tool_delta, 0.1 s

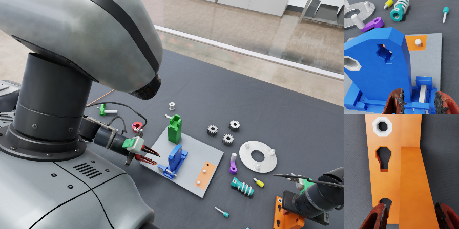R 354 643 165, 1 100 1, 92 0 -40, 31. L -57 598 327, 90 36 -24, -33 22 -92, 20. Camera 696, 0 76 66, 100 0 0

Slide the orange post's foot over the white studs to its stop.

R499499507500500500499 L500500500500500500499
